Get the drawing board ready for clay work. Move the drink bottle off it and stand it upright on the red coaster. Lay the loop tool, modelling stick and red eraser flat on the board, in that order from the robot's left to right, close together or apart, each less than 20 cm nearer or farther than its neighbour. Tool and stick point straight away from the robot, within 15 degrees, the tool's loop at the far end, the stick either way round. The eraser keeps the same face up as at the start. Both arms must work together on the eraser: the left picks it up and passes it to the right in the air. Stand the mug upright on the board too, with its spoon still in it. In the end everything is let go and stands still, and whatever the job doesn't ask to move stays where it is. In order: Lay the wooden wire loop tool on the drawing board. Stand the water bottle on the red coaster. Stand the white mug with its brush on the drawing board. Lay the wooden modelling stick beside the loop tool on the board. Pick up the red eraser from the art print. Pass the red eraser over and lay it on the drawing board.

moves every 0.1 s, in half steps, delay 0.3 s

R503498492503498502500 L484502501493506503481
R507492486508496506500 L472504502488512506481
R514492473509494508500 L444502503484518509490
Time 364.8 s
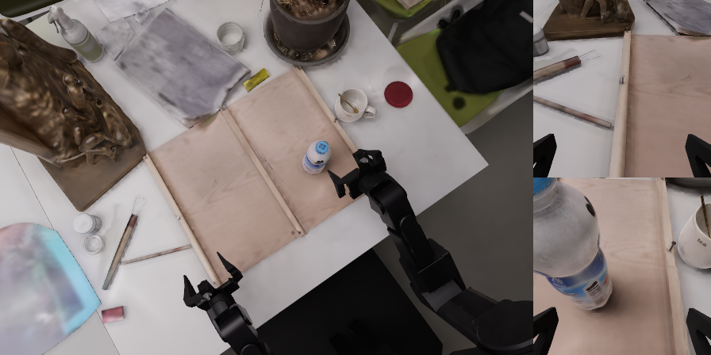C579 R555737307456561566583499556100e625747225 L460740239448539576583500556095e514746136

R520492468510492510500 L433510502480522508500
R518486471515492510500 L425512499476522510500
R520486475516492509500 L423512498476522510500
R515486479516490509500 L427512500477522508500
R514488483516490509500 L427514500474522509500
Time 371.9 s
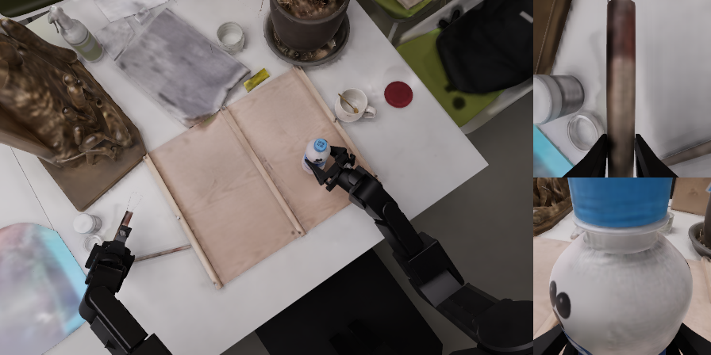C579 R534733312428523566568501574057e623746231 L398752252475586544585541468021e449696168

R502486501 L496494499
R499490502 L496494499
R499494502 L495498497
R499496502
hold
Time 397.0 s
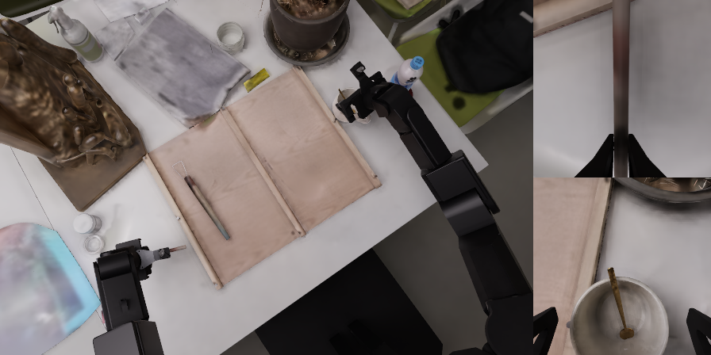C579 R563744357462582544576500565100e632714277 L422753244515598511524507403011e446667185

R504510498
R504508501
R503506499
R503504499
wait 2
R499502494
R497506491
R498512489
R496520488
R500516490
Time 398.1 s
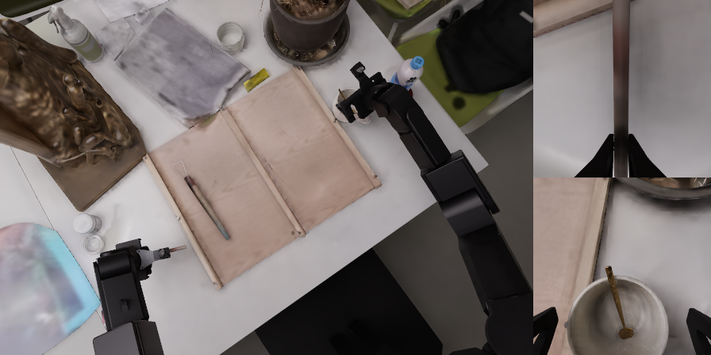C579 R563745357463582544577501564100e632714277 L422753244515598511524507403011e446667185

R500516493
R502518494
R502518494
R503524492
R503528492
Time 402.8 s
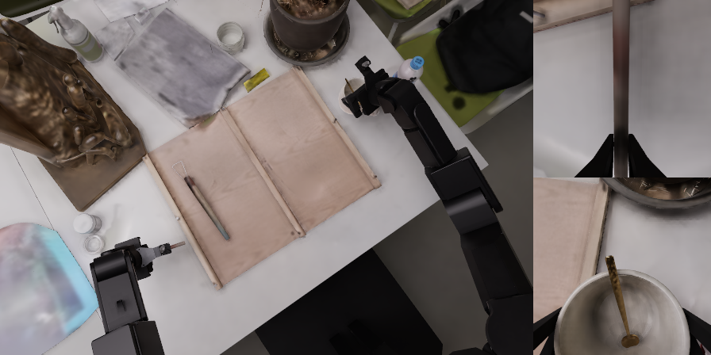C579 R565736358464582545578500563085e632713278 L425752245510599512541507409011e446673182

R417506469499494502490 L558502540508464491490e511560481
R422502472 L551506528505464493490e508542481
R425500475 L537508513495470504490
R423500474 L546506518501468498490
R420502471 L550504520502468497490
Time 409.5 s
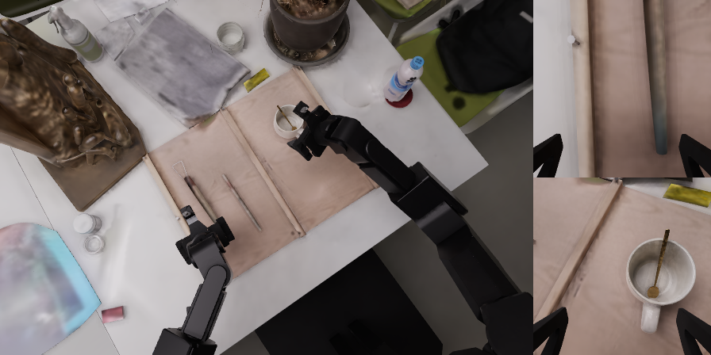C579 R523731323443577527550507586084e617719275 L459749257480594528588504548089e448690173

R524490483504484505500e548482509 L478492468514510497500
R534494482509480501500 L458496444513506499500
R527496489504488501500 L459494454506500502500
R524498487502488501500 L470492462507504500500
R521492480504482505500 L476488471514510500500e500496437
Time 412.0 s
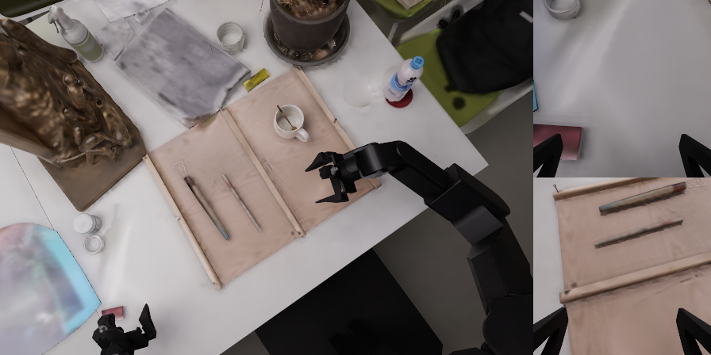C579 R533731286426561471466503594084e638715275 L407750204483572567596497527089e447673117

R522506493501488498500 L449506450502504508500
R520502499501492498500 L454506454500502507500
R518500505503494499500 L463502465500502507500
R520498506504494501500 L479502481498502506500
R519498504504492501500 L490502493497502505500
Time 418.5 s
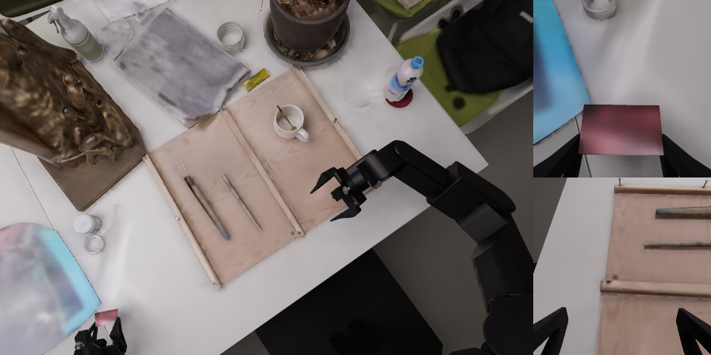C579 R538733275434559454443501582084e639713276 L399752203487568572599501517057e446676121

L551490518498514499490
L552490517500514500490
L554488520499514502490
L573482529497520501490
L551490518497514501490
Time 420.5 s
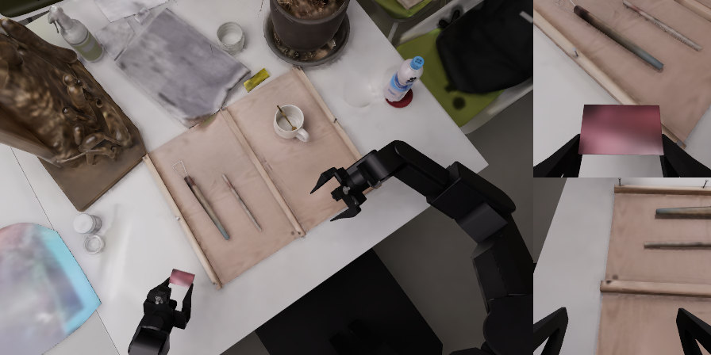C579 R538733275434559454443501582084e639713276 L451736230523567571596498472057e445678124

L558506525499518504490
L553506522498516506490
L555506526500518507490e502532528
L576504538501522506490e503542541
L555502529503514502490
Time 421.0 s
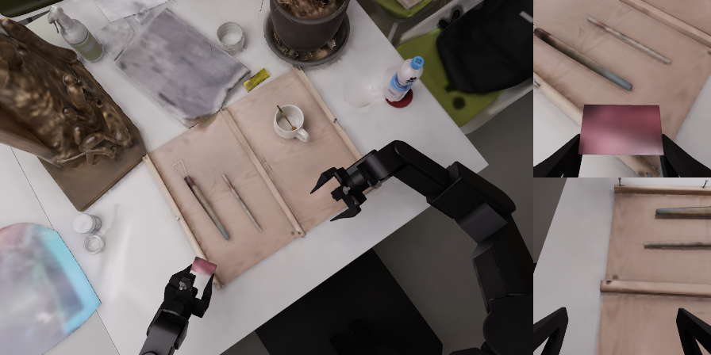C579 R538733275434559454443501582084e639713276 L462736235530568567592497462057e445683130

L548504521501514506490
L550508523499516509490
L571504537503522507490
L558504528504516505490
L550506523501514506490
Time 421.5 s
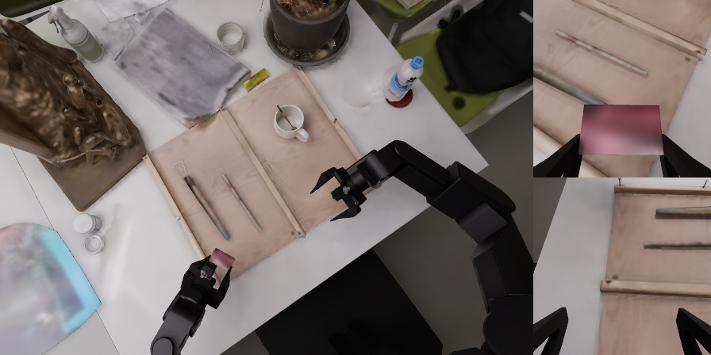C579 R538733275434559454443501582084e639713276 L477735243539567563586497450057e445689138

L552510524499516509490
L571504537503522507490
L554504528503516507490
L543508522500512507490
L548510526499516509490
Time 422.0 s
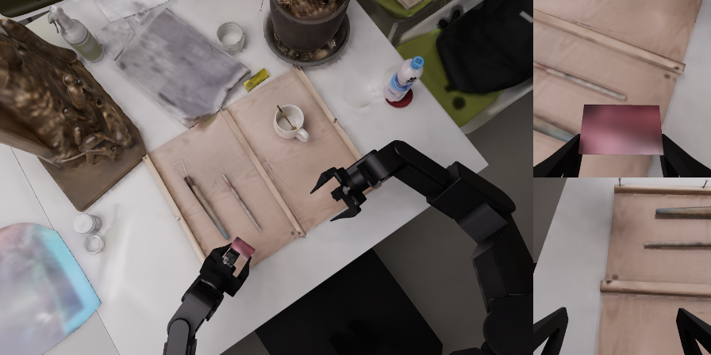C579 R538733275434559454443501582084e639713276 L491734249547566559580497439057e446693147

L571506537503520507490e520534565
L550508530503514507490e517528546
L538510526501510506490
L536514530500510507490
L556510539501516506490
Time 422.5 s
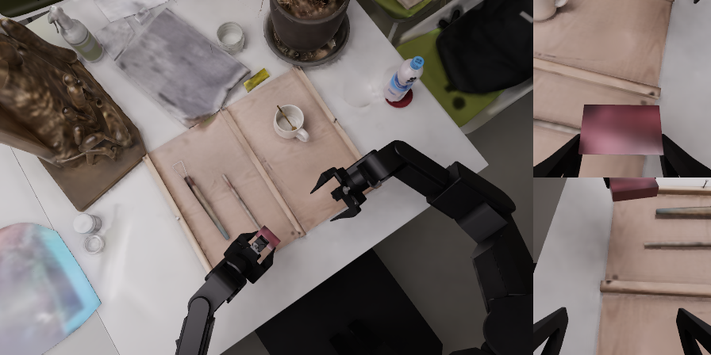C579 R538733275434559454443501582084e639713276 L506733255554566552570498429057e449698160

L548508529501514506490
L528512522500508507490
L519516518499506509490
L527512521500508507490
L531510519503508507490
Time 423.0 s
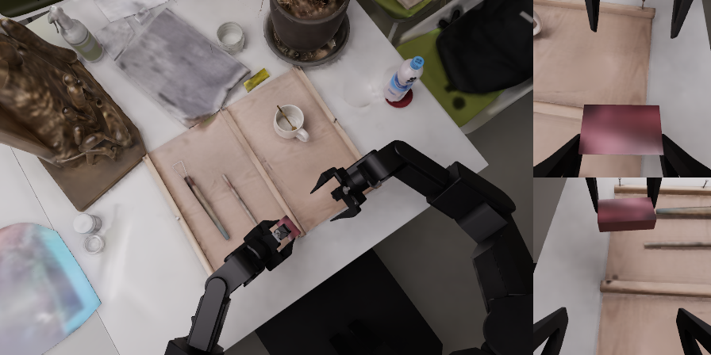C579 R538733275434559454443501582084e639713276 L515733261559566547564498423057e452701171

L519514515501506506490
L511516512500504507490
L508514513502504508490
L511512512502504508490
L511514512500504507490
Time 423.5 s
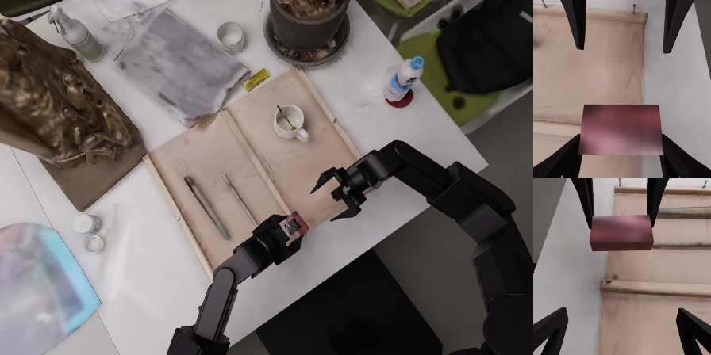C579 R538733275434559454443501582084e639713276 L521733264561566544560497420057e454702175

L514514512500504507490
L506514509502502508490
L501512506502502508490
L497514505502500508490
L497514505502500508490e505508503
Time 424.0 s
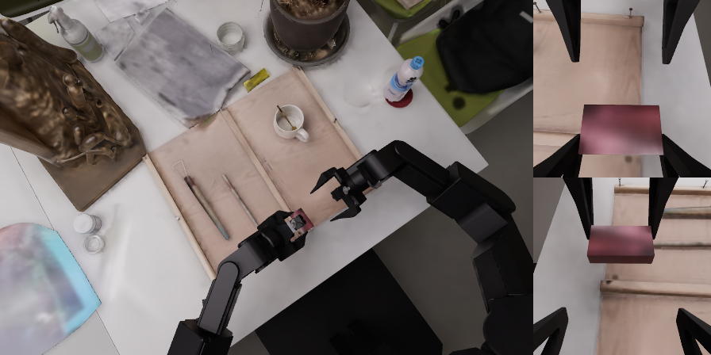C579 R538733275434559454443501582084e639713276 L524732265563566542557498418057e455702179

L498514503500500507490
L499512504
L501508503
L497508501
L500508500
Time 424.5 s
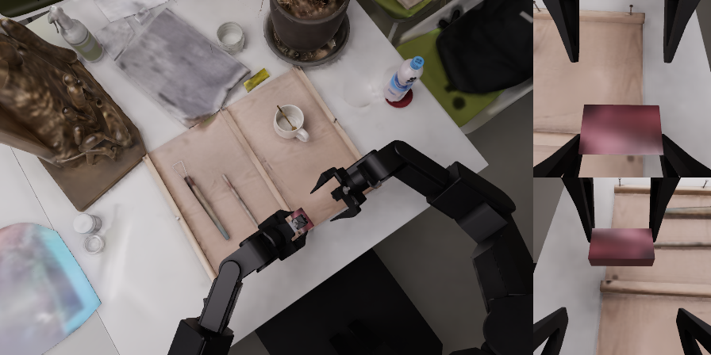C579 R538733275434559454443501582084e639713276 L524733266561567542557499418057e456703179

L500504500
hold
hold
hold
hold
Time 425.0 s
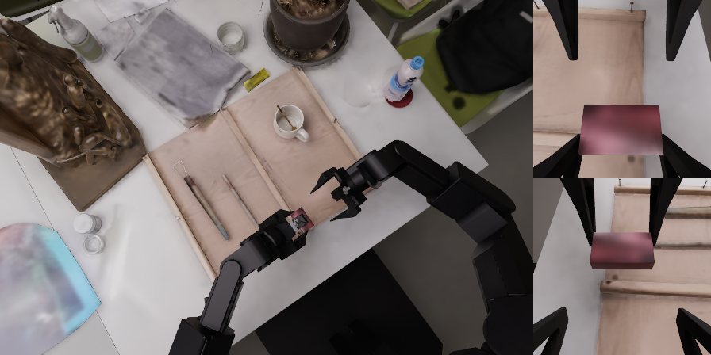C579 R538733275434559454443501582084e639713276 L524734266560568542557500418057e456703179

R480502486
R465504476
R466502472
R462498464497494505500
R464500468498494503500
R466500472
R471498475
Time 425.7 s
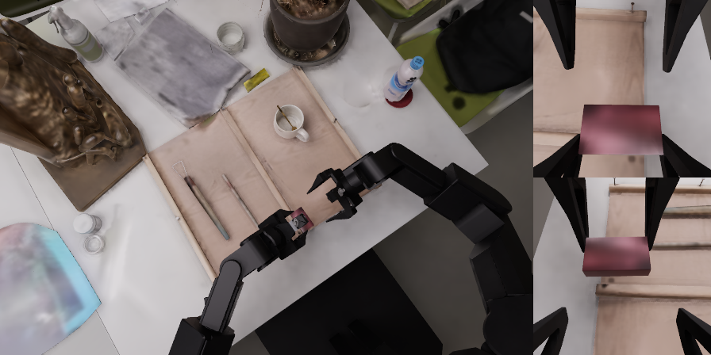C579 R534733273433559455445501583084e637714275 L524734266560568542557500418057e456703179

R473496479
R475496480
R473494476
R473494476
R474494477
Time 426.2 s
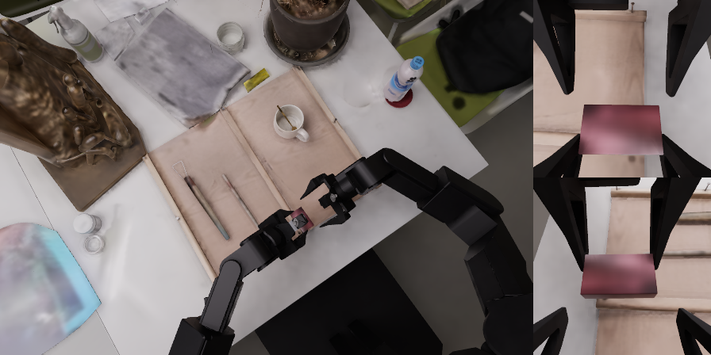C579 R531734271433559455444501583084e634716275 L524734266560568542557500418057e456703179

R478494482
R483494486
R485494490
R486494488
R485494490
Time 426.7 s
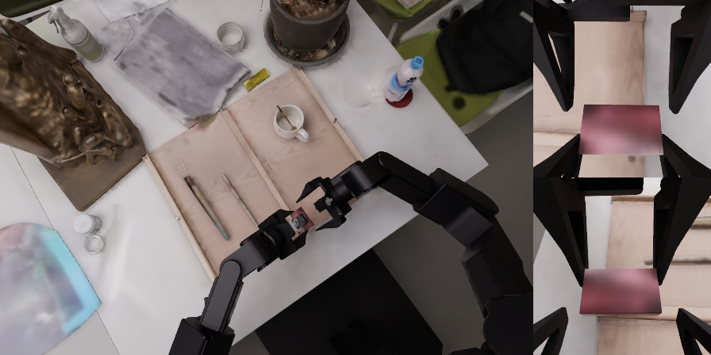C579 R529734269433559454444501583084e631717275 L524734266560568542557500418057e456703179

R488494492
R492496497
hold
hold
hold
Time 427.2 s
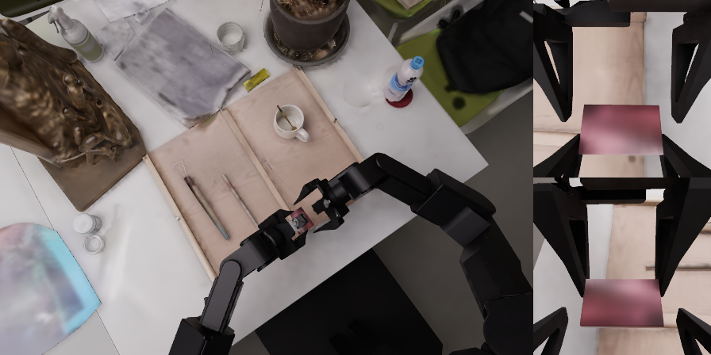C579 R527734268433558454443500582084e630718274 L524734266560568542557500418057e456703179

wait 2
R500500500500500500460
R500500500500500500460
R500500500500500500460
R500500500500502500460
R500500500500500500460
R500500500500500500460
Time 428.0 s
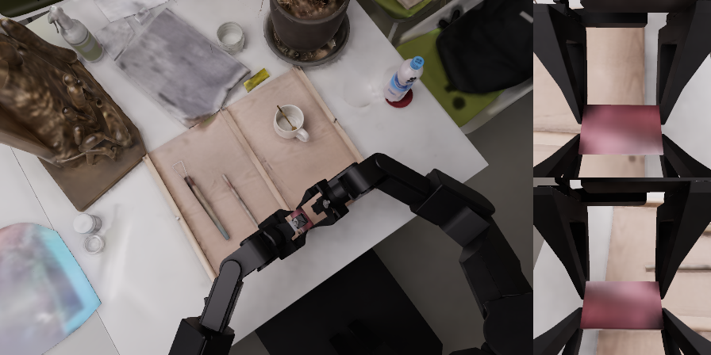C579 R527733268433558453443500582058e630718275 L524734266560568542557500418057e456703179

hold
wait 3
L501502498500502500524
L501502498500502500524
L500502500500500500522
L499500502500500500505
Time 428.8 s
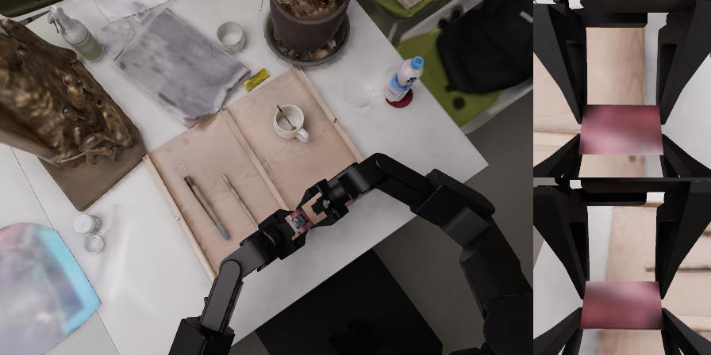C579 R527733268433558454443500582058e630718275 L524734266560568542557500418067e456703179

hold
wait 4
L477494484
L454490468
R505512511500506500490 L433488453499490502500
R510524521500510500490 L430480447500484500500
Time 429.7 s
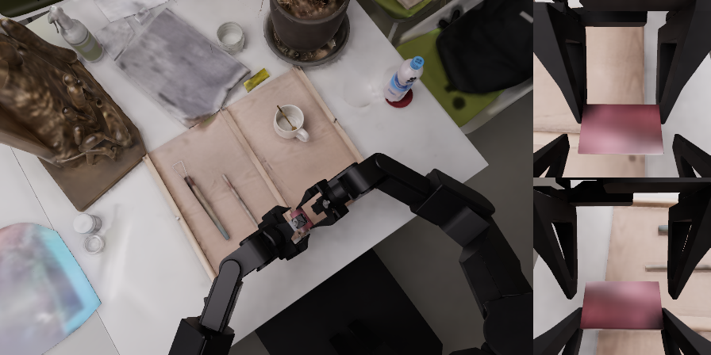C579 R527733268433558454443500582058e630718274 L522734264561568541556500417079e454702175

R513530526498512499490 L449476440501488496500
R516534516495508497490 L479484456500494493500
R520544524495512497490 L478482458500486493500
R523556540497518498490 L474478450500478493500
R528564544495520497490 L465480434499480494500
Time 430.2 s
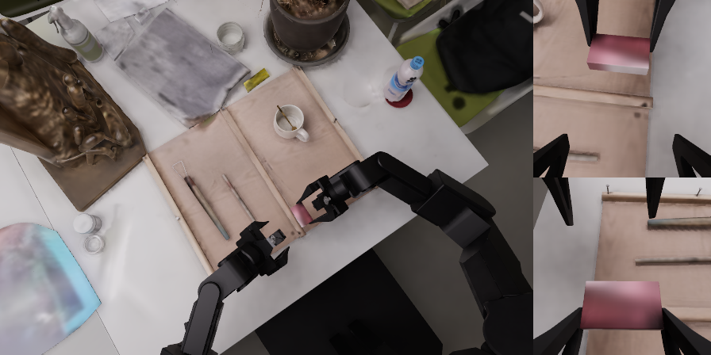C579 R528737272430559459448498585058e632720272 L507733256553569548565503424079e449698161

R528566541493520495490 L462480432499478494500
R525562542494518498490 L466474437500476493500e498486408
R524560539494518498490 L471478436499480494500e502486413
R524560532495514497490 L491484460499490494500
R520554524495508497490 L508486481499500494500
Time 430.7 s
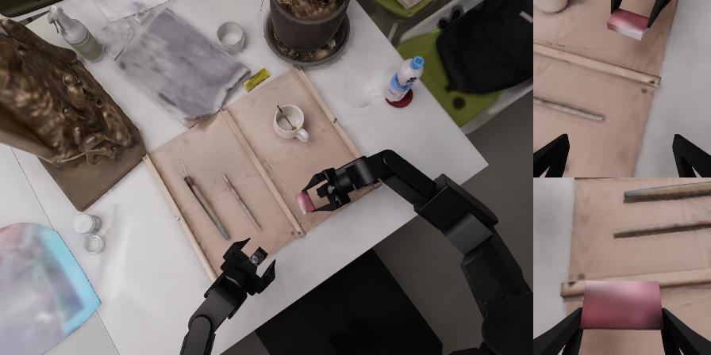C579 R532749284425558470461498592058e634723268 L496730244542569559580503440079e447696146

R516548519494506498490 L512488494500502493500
R514534512497504498490 L512490494500502493500
R513528509 L511490495500500493500
R512528508 L509490494499500494500
R512530508 L506494495
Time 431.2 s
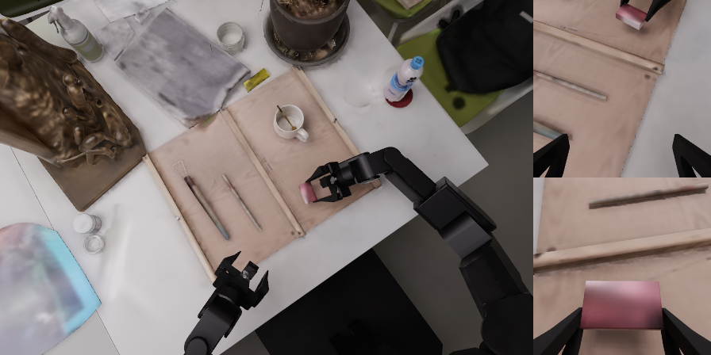C579 R535757289424558473465498594058e635725266 L494729241540569561582503443079e448695139

R508522506 L505498496
R505518503
R506520502
R506516499
R507516500
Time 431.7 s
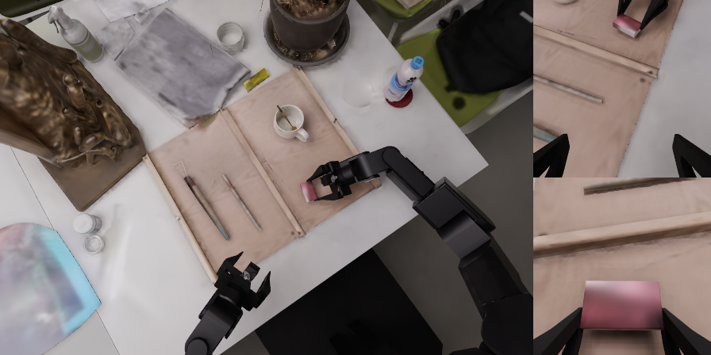C579 R536762290424559473465499594058e634725266 L496728240542568560582501442079e448695139

R506520502
R504518501
R506512499
R504506498
R506506499
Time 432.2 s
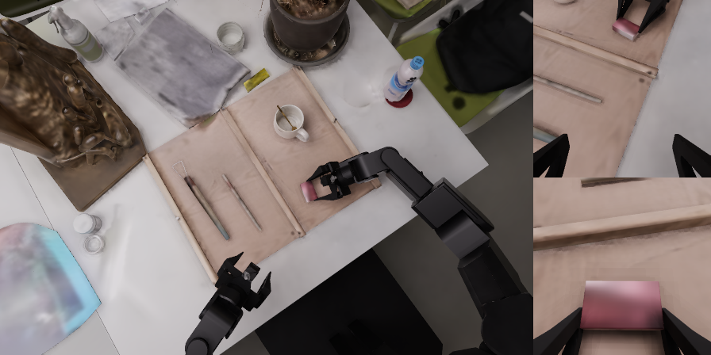C579 R536764290424559473466499594058e634725266 L496728240542568560582501443079e448695139

R506506499
R506506499
R504504501
R504504501
R503504499
R503504499
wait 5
R501506498
R501510498
R501514498
R500500500500500500490
hold
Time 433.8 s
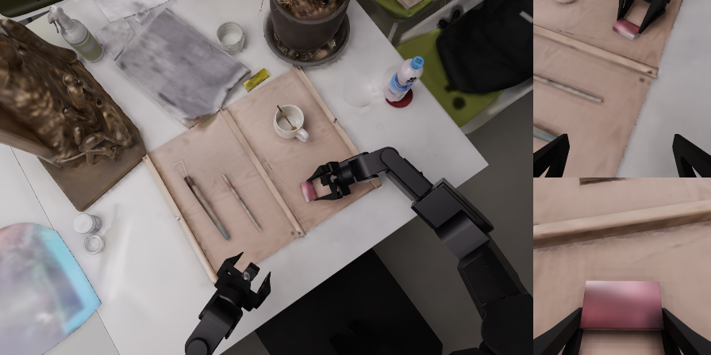C579 R536764291423558473466499594058e633726266 L496728240541568560582501443079e448695139

hold
hold
R500500500500500500524
R500500500500500500524
R500500500500500500522
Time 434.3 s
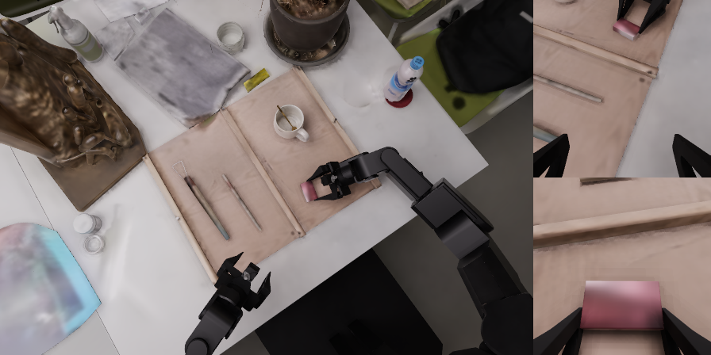C579 R536764291423558472466499594058e633726265 L496728240541568560582501443079e448695139

hold
R509472501
R518446505
R531416514
R549398527507500500500
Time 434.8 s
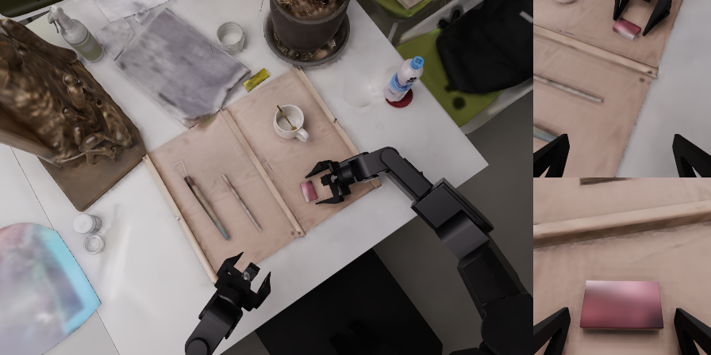C579 R536763290423558471466502594080e635724266 L496728240541568560582501443079e448695139

R556392532510500500500
R551388525510498500500
R526426515510496500500
R508462513512496501500
R498488503506498499500
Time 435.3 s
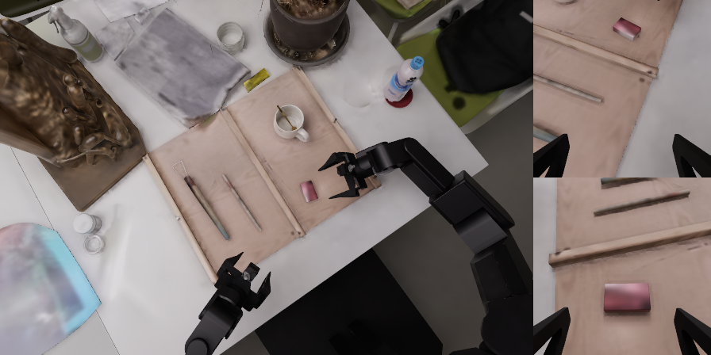C579 R546741293422556471467503594080e644718269 L496728240541568560582501443079e448695139

R499490502
R497488501
R496486502
R496488502
R498490503
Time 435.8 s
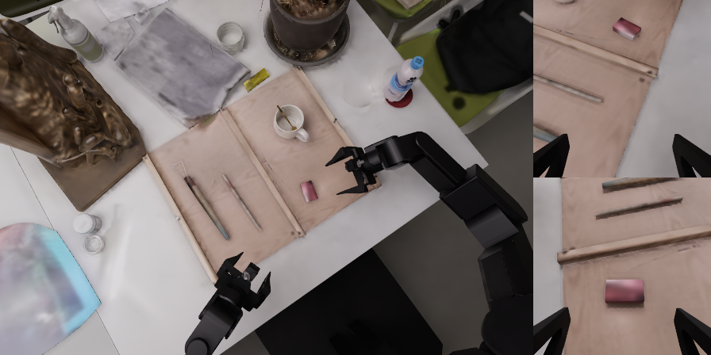C579 R547739294423557472467501594080e647714271 L496728240541568560582501443079e448695139

R501496503
hold
R502498504
hold
hold
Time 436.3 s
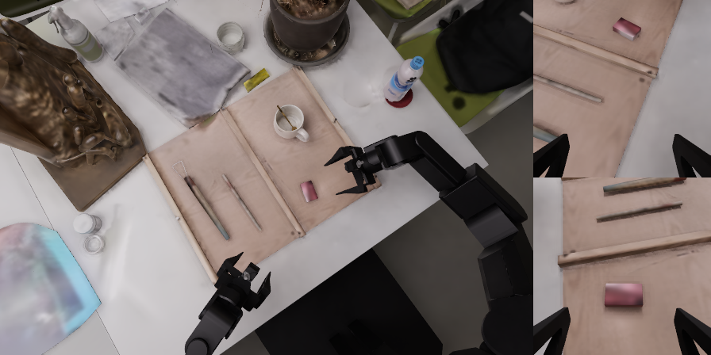C579 R546737294423557472466500594080e647714271 L496728240542568560582501443079e448695139

hold
hold
hold
hold
hold
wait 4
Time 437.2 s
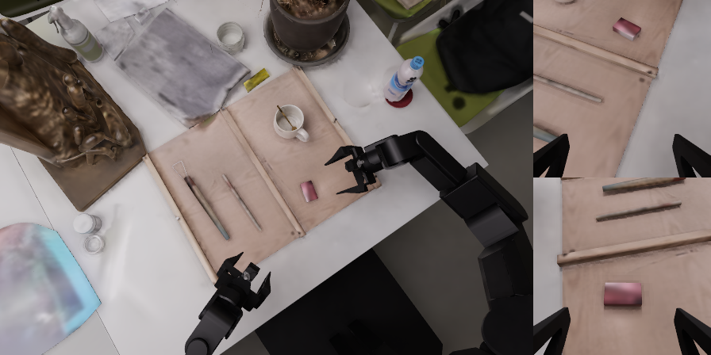C579 R546737294423557472466500594080e647713272 L496728240542568560582501443079e448695139

hold
hold
hold
hold
hold
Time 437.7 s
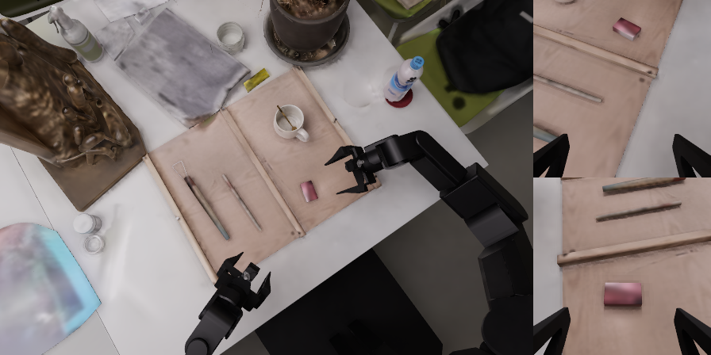C579 R546737294423557472466500594080e647713272 L496728240542568560582501443079e448695139

hold
hold
hold
hold
hold
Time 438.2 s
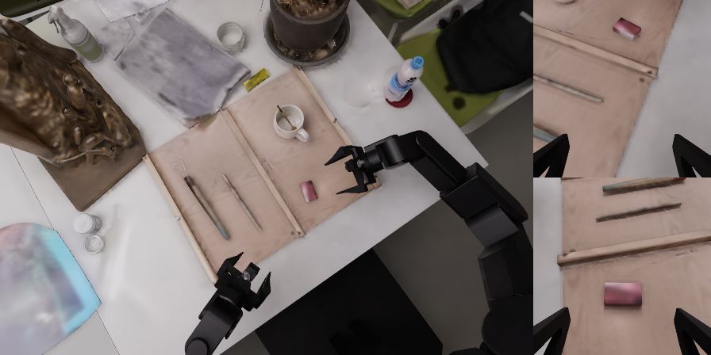C579 R546737294423557472466500594080e647713272 L496728240542568560582501443079e448695139

done
